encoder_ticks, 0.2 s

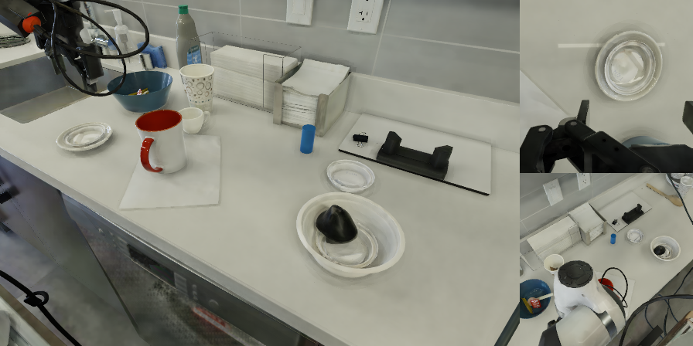R joints 8 -16 14 -151 25 138 5, 388 198 157, 0 24 -97, -1 97 24, 88. Camera 84 -421 396, 66 41 -63, 52 -85 0
2142,1861,2206,335,2328,3615,2101,88

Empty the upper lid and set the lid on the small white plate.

done
